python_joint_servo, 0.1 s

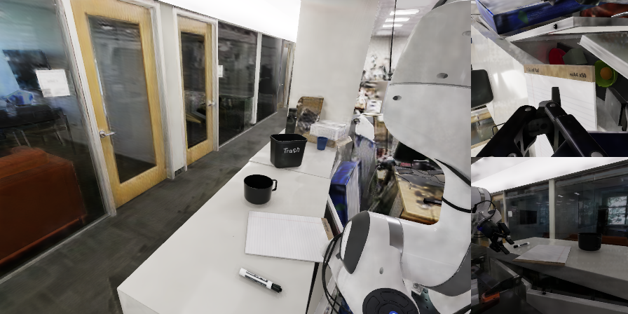R joints 14 18 26 -156 -65 114 86, 275 32 52, 22 -80 -57, -14 55 -83, 53. Camera 275 600 565, 49 -77 -40, -84 -55 3
arm.servo_j([0.239, 0.319, 0.462, -2.727, -1.139, 1.993, 1.499])
arm.gripper.move(0.053)

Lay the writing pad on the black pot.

arm.servo_j([0.259, 0.406, 0.442, -2.662, -1.157, 1.950, 1.517])
arm.gripper.move(0.052)
